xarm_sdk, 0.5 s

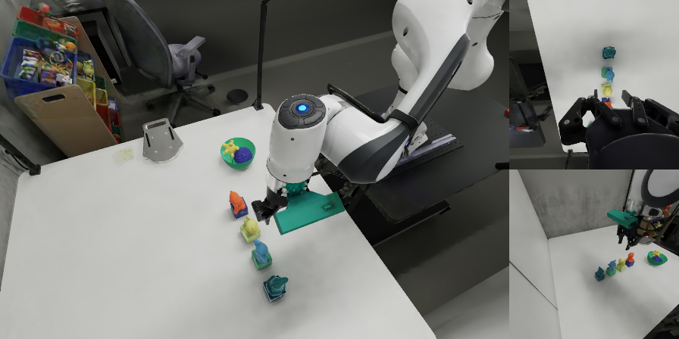R 606 172 309, 3 1 -100, 100 -5 3, 60. Camera 774 399 894, -24 -54 -81, -91 41 0
arm.set_servo_cartesian([606.1, 172.3, 308.9, 178.2, -0.7, 86.9])
arm.set_gripper_position(584)

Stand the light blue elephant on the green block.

arm.set_servo_cartesian([604.3, 170.9, 310.0, 178.2, -0.6, 86.8])
arm.set_gripper_position(575)
